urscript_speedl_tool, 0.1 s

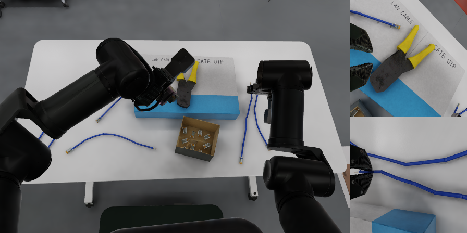R 355 835 481, -2 92 38, -100 -4 4, 4. L 30 743 419, 24 86 45, 68 18 -71, 20. Camera 862, 6 92 40, 100 -6 0

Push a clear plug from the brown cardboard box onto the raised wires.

speedl(in_tool([-0.004, 0.051, -0.102, -0.28, 0.10, -0.15]), a=5) # right
rq_move(255) # right
speedl(in_tool([-0.037, 0.074, -0.031, 0.12, -0.34, -0.40]), a=5) # left
rq_move(200) # left
